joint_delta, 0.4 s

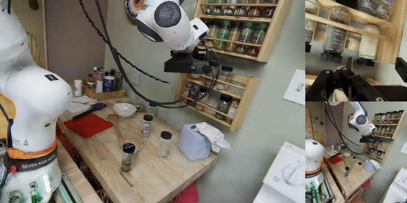R joints 14 -27 -25 -140 84 164 -116, 573 -112 427, 89 22 -39, -31 93 -19, 72. Camera -99 -521 510, 70 62 -36, 70 -69 17

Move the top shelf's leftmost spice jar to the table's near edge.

R610459456504559590563501
